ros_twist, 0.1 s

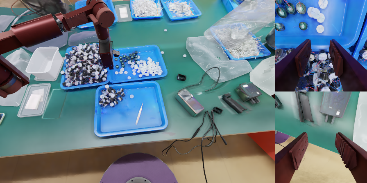R 437 -562 155, 0 -1 -100, 50 -87 1, 43. L 653 144 81, 1 0 -100, -99 -16 -1, 28. Base. Head 0 60. Camera 185 0 610, 50 1 -87, 0 -100 -1

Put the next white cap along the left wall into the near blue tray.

right_twist: {linear: {x: 0.000, y: 0.000, z: 0.000}, angular: {x: 0.00, y: 0.00, z: 0.00}}
right_gripper: {position: 0.042}
left_twist: {linear: {x: 0.016, y: -0.058, z: -0.097}, angular: {x: 0.00, y: 0.00, z: 0.00}}
left_gripper: {position: 0.026}
cmd_vel: {linear: {x: 0.000, y: 0.000}, angular: {z: 0.00}}
head: {pan: 0.00, tilt: 0.00}
